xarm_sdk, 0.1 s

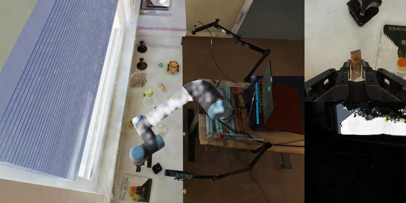R 494 513 110, 1 0 -100, -1 100 0, 19. Camera 397 728 1404, 3 -46 -89, -100 -8 0
arm.set_servo_cartesian([493.7, 513.3, 110.1, -179.9, 0.4, -179.5])
arm.set_gripper_position(192)

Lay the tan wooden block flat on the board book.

arm.set_servo_cartesian([522.2, 603.0, 82.6, -179.7, 0.1, -183.6])
arm.set_gripper_position(0)
